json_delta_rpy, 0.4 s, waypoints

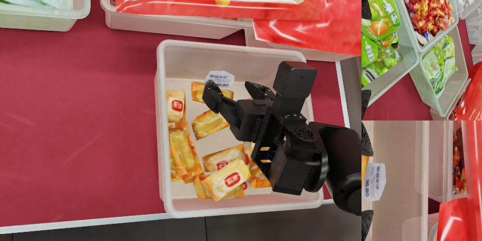R 365 -137 58, 70 -2 -72, -1 -100 2, 75. L 271 541 223, 70 -44 -57, -52 -85 1, 92. Camera 157 198 699, 19 -33 -92, -7 -94 33

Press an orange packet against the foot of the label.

{"right": {"position": {"x": -25.4, "y": 1.8, "z": 76.0}, "rotation": {"roll": 1.8, "pitch": 7.8, "yaw": -0.4}, "grip": 0.82}}
